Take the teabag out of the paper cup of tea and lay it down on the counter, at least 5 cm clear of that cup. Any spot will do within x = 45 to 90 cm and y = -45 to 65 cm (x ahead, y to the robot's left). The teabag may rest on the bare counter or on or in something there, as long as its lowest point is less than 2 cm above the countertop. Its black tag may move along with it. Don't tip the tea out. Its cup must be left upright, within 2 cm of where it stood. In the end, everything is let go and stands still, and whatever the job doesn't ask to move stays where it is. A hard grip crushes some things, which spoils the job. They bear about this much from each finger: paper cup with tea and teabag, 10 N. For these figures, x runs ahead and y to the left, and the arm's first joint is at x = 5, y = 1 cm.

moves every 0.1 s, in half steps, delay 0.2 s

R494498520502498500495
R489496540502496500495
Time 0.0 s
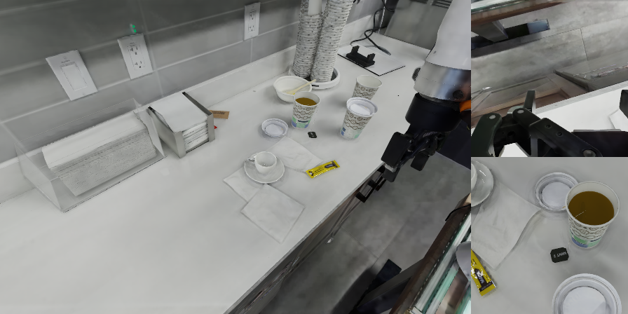C548 R586600326498597476410487458088e679498276

R478492579506492501487
R468490615508490500491
R457488648510486500481
R450488668510484500488
R444488680510482500478
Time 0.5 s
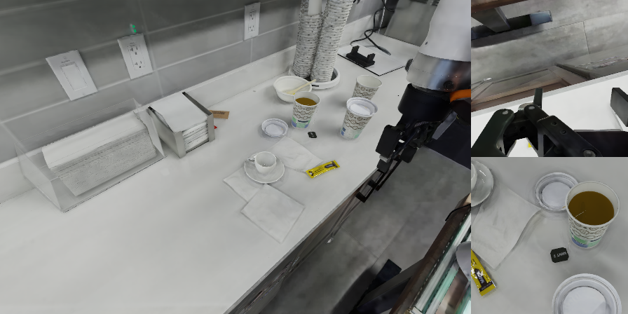C548 R583598337498598480412489454071e674495281

R441488685510482498487
R442492687510482498476
R440494687512482497484
R440498687512482499477
R440500687512482499483
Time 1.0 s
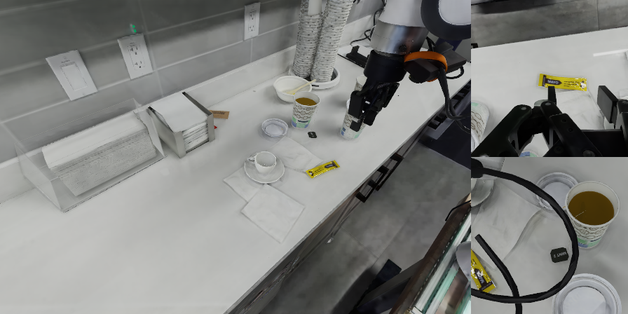C548 R574596368499599487417492445042e658492298

R442504687512480499488
R442508689514480499500
R445512676512482499494
R450514660512484497500
R459514629510486498500
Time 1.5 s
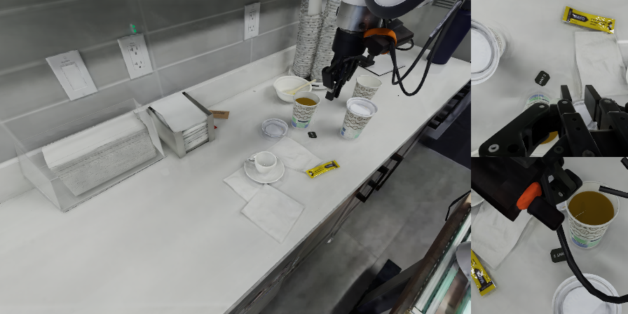C548 R565596399499600495423496437021e643495316

R467510603508490498500
R479504567506492499500
R489496542504494499500
R497492523
R502490516
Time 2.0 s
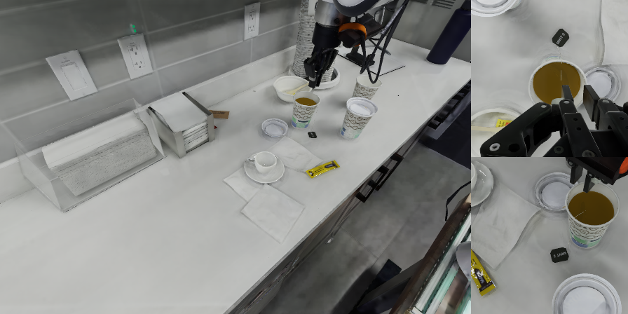C548 R559599415500600499426499433019e635500328

R505492513
R507494511
R506496509
R505498505
R504500501
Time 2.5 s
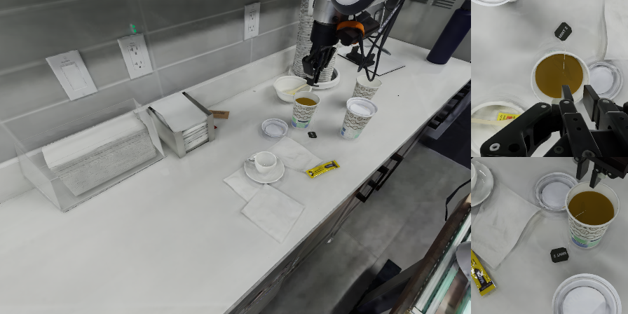C548 R559598417500600500427500432019e634500329

hold
hold
hold
hold
R503522497
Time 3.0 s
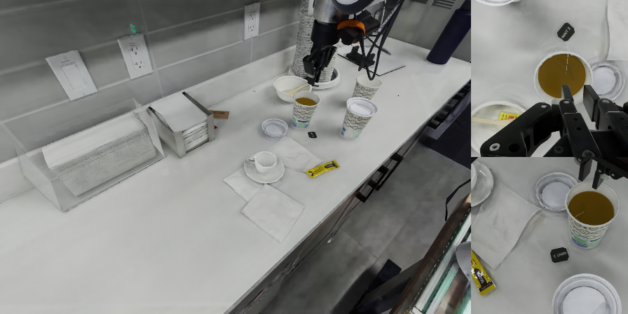C548 R560598417500600500427500432019e634501330

R505546497
R509570496
R509588496
R507588496
R507582496
R505568497
R503558497
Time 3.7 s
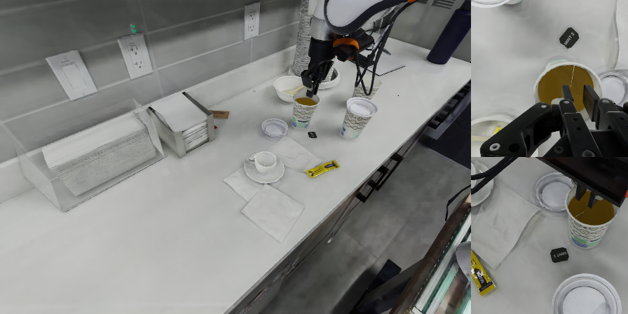C548 R561612417502600498427500432019e632503332

R503538497505500503481
R501522498505500503481
R502508500505500505485
R502502500505502505493
R501502498503502505500
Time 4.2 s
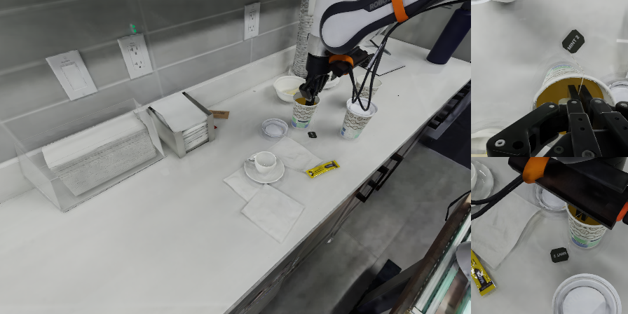C548 R561619416502600498427500432001e631504334

R503502497
R503500495
R502498493
R502496491
R502494491
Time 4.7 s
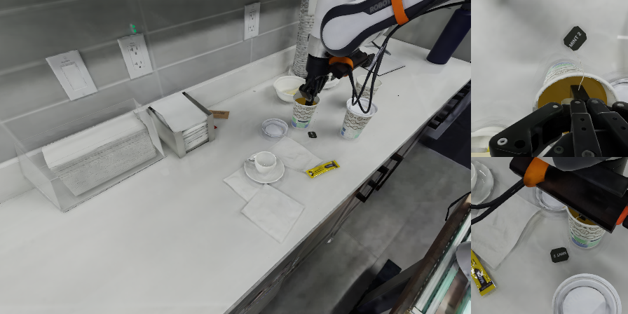C548 R561620417501600500427500432001e631504334

R501496494
R499476496
R498456499
R498422500
R500392498
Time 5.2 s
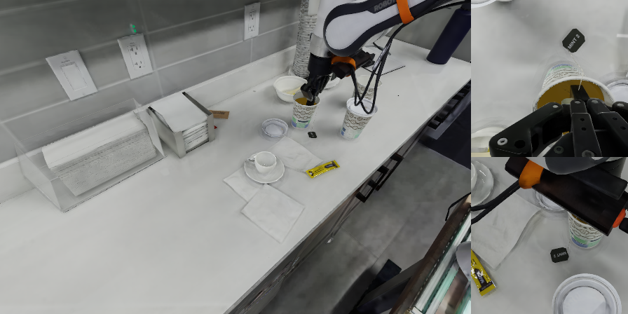C548 R561618416499600500427500432001e633502332

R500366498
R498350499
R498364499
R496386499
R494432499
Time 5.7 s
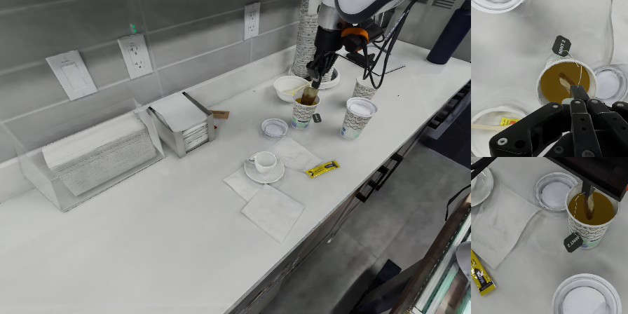C548 R562596416499600501426500433000e637499327

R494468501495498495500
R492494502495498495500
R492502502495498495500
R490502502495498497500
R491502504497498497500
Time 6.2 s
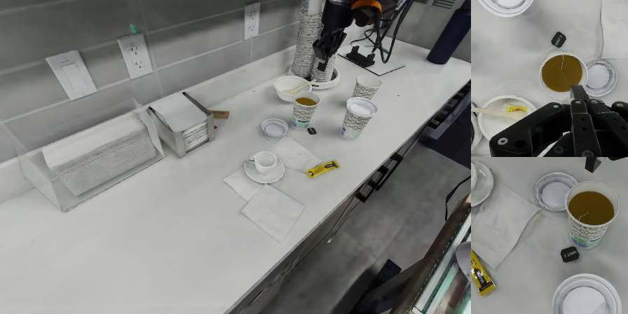C548 R563587416498600501426500433000e639497324

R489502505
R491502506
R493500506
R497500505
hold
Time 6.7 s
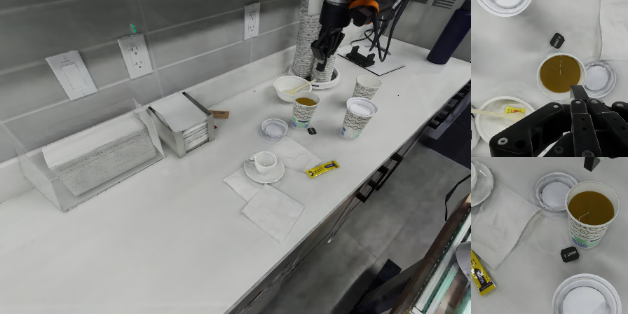C548 R561587416500600500426500432000e638498325

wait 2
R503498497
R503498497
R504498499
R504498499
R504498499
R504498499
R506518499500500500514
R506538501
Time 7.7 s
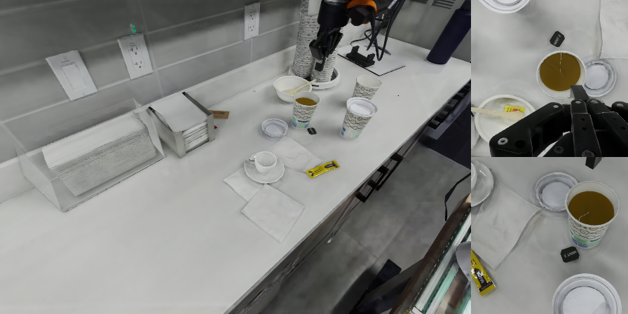C548 R561587417500600500427500432000e637499326

R507566502500500500507
R506590507
R502580510
R503586512502500501507
R503590514502500501507
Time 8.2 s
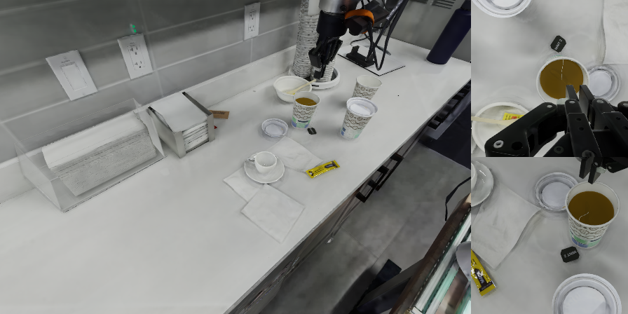C548 R562597416501600498427500432011e636500328

R503586514503500503506
R503582512
R502576510
R502568508
R501560506
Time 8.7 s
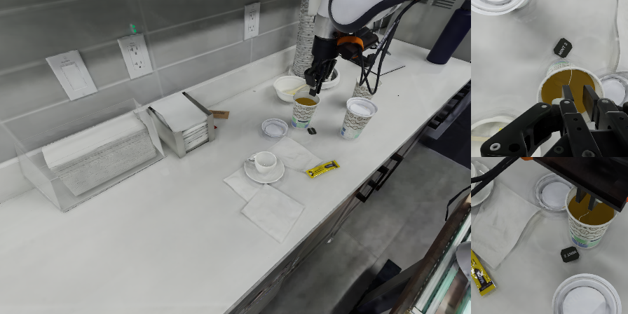C548 R563610416502600498427500432018e634501331

R501556506
R502540508503500503482
R502526508503500503482
R500514510503500503485
R500510510503500503494
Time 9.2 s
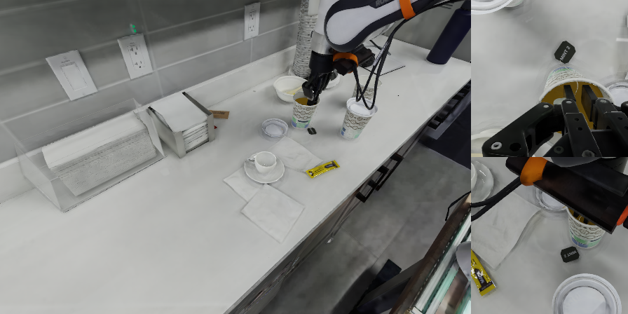C548 R563618416501600498427500432003e632503333

R500508510
R500508510
R502508508
R501508504
R500506502
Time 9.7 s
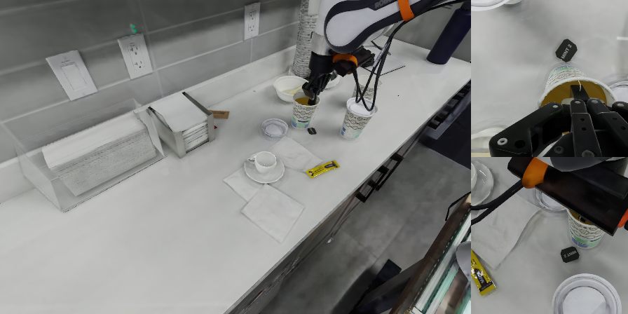C548 R563618417501600499427500432001e632503333

R500504500
hold
R500480498
R500458498
R500420498
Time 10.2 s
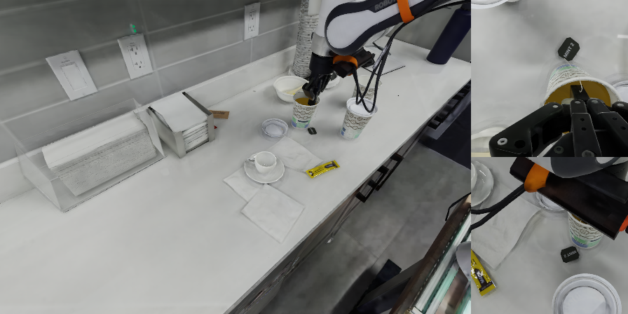C548 R563619417500600500427500432001e632503333

R501386496
R502354493
R504334489
R503348487
R501370487
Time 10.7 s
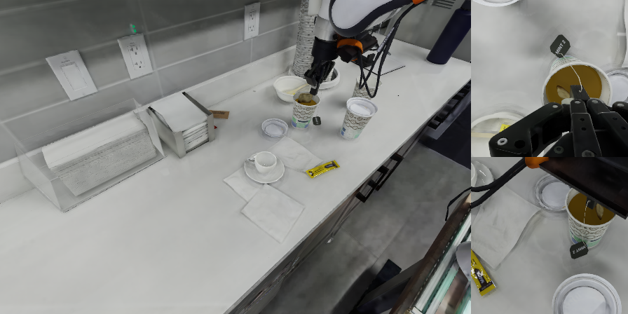C548 R563603419500600501427500432001e635501330

R501418485
R499456486
R499480486
R499488486
R497488488
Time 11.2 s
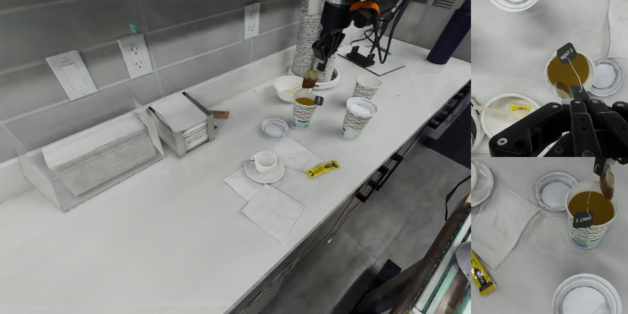C548 R563588419499600502427501432001e638498326

R496488491
R495490495
R498494499
hold
hold
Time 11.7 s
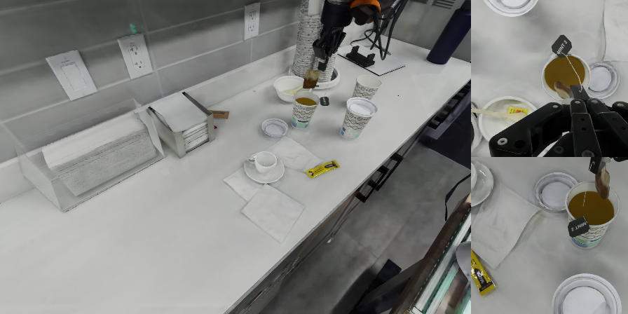C548 R563587417500600500427500432001e638498326

hold
hold
hold
hold
hold
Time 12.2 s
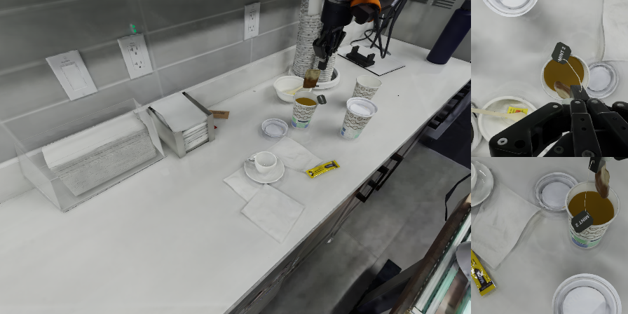C548 R563587417500600499427500432001e638498326

hold
hold
hold
hold
hold
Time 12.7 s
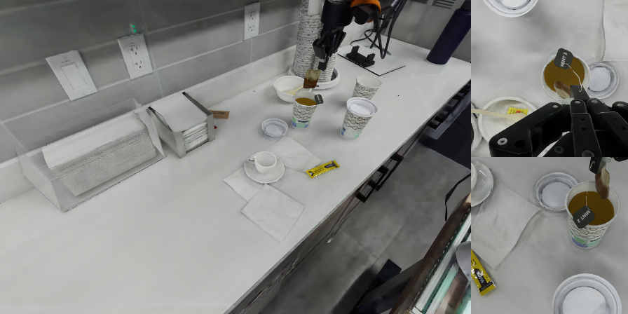C548 R563587417500600499427499432001e638498326

hold
hold
hold
hold
hold
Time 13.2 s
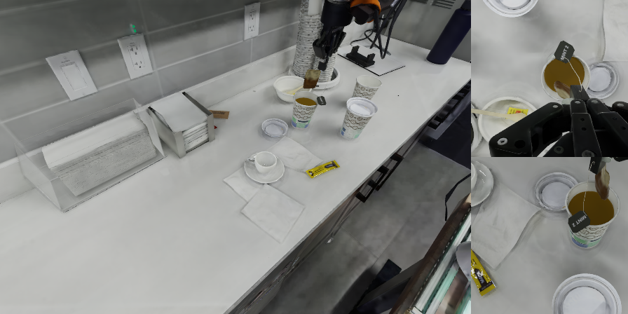C548 R563587417500600499427499432001e638498326

hold
hold
hold
hold
hold
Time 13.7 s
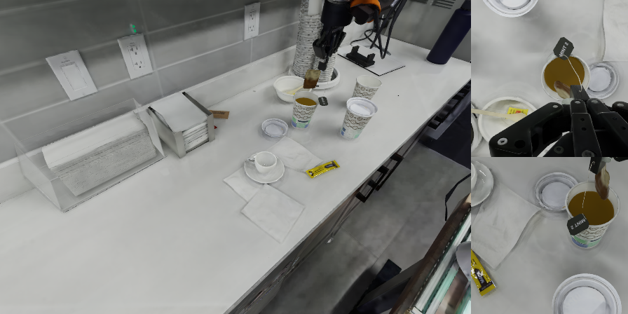C548 R563587417500600499427499432001e638498326

hold
hold
hold
hold
hold
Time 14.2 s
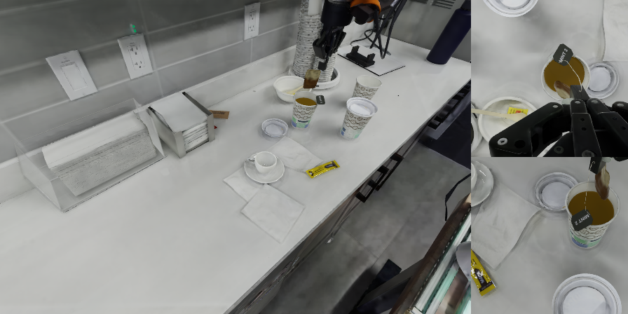C548 R563587417500600499427499432001e638498326

hold
hold
hold
hold
hold
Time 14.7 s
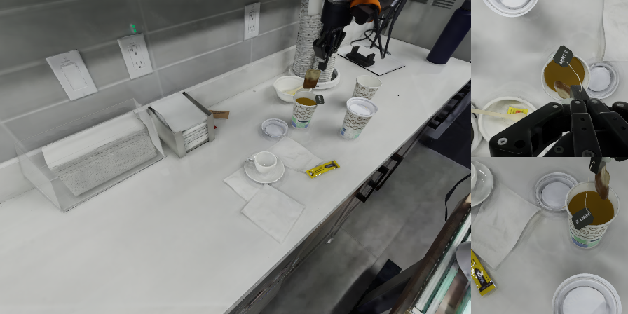C548 R563587417500600499427499432001e637498326

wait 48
R477500491
R455500484
R430500476
R411498472
R401498472
R428496484
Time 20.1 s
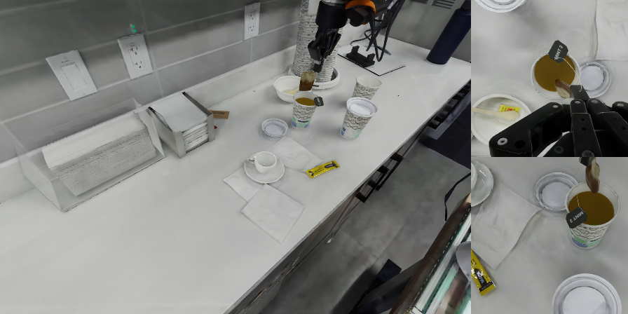C548 R556587413499600499428499430001e636499326

R429502488501506496499
R429504488501506496499
R418506485501506496499
R435506487501506494499
R436518489501504494499
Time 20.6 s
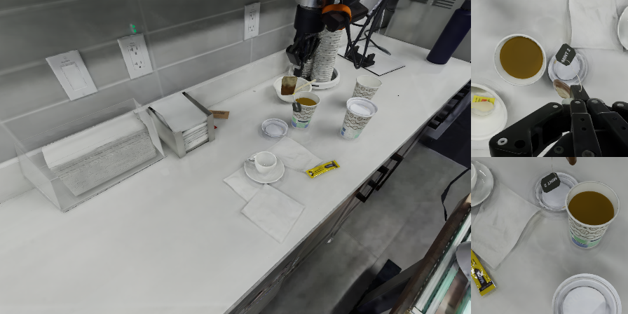C548 R541588408497600499428498430001e630502329

R438528490501504494499
R432538490500504492499
R445532495502504493499
R446544499502504493499
R449554502503506495499
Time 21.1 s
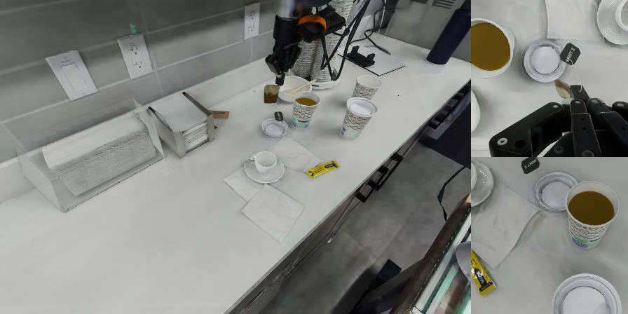C548 R528594404498600498428497430001e623506332

R445564503505506495499
R456552504505504495499
R458560504505504495499
R458564504505504497499
R457574502505504497499
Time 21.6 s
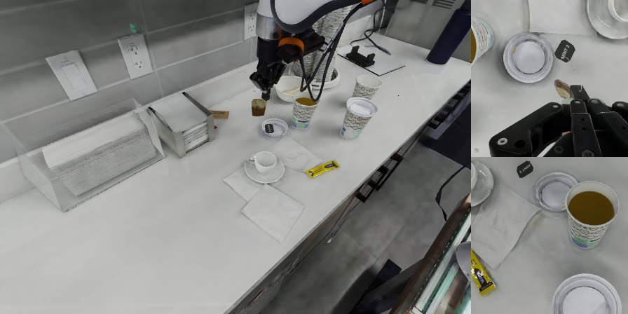C548 R520605402499600498428498430001e616512335

R466558504505504497499
R463556490503504497499
R460554479503504497499
R467538481505504497499
R462528470505504497499
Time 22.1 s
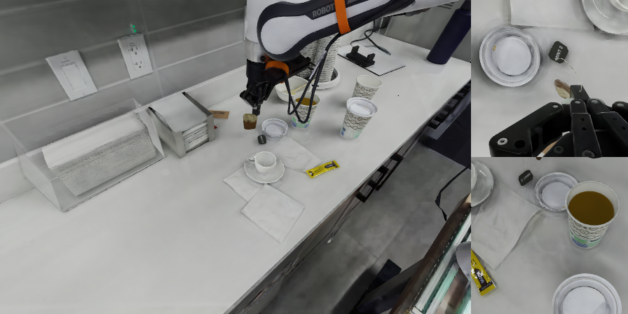C548 R514617399498600497428497431001e611517337

R458520463505504497499
R452520454505504497499
R449524451505504495499
R450536452505504495499
R451546458505504497499
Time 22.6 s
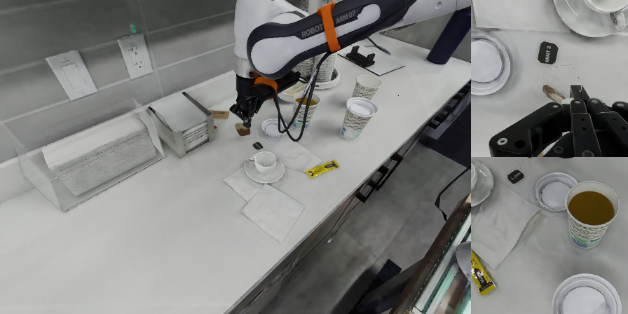C548 R507622390499600497428497431001e607520336

R460550469505504497499
R466550477505504497499
R477532491505504497514
R486516501505504497514
R492498508505504497517
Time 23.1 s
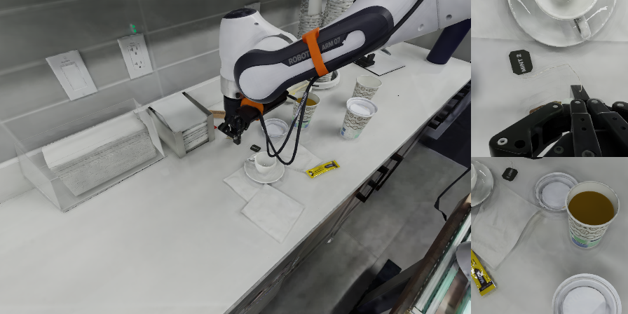C548 R500631381499600497428498430003e603523334

R495488512505504497508
R496470511505504497510
R500456508505504497500
R503428505503504495516
R509402502502504493512
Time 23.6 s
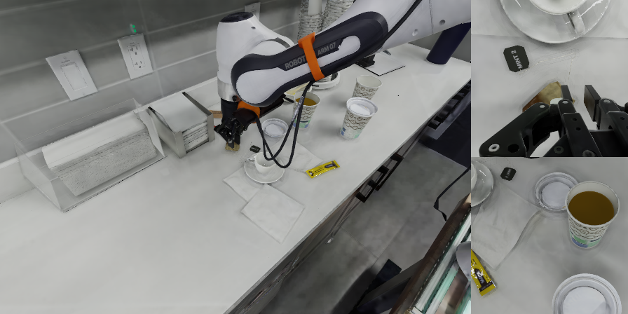C548 R498630382497600498428497431025e602524334

R512378499502504493531
R514366499502504493523
R516382496502504493533
R518402496501504494525
R517440494501504494516
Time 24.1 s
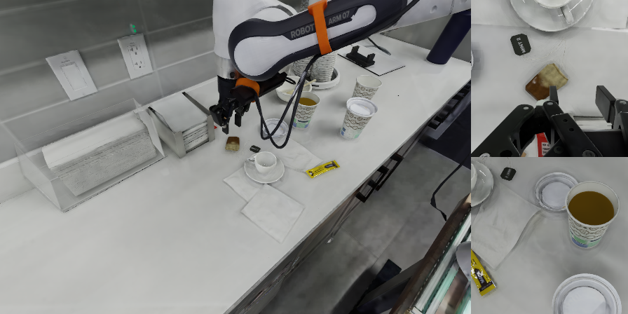C548 R497611383497600499428498431053e604521333

R515470494500504492508
R513488493498504492500
R513494493498504492500
R511494495501504494500
R509494496501504494500
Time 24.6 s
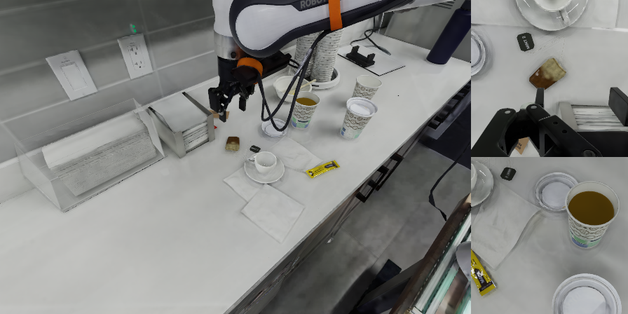C548 R498605383498600500428498431070e606518331

R507492496501504496500
R504494499
R502496501
R503498505
R503500505
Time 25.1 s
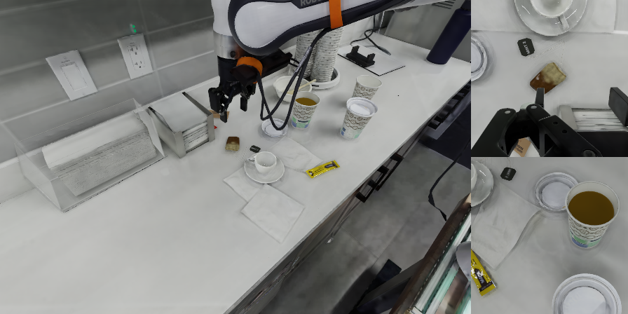C548 R498604381500600499427499432070e606518331

R503500505
hold
hold
hold
hold
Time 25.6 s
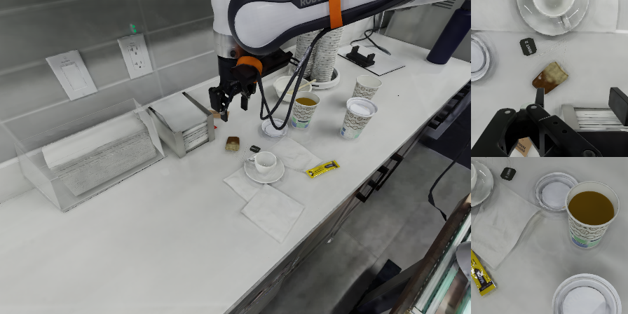C548 R499604382500600500427500432070e605518331

hold
hold
hold
hold
hold
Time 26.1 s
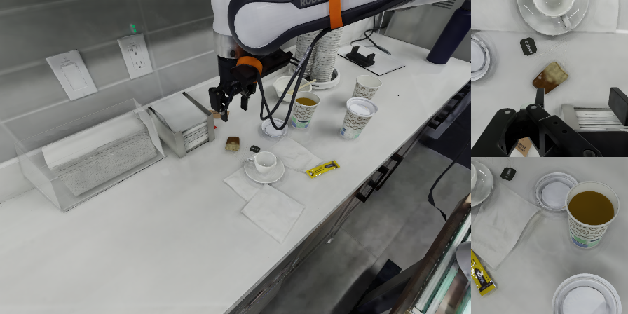C548 R499604382500600500427500432070e605518331

hold
hold
hold
hold
hold
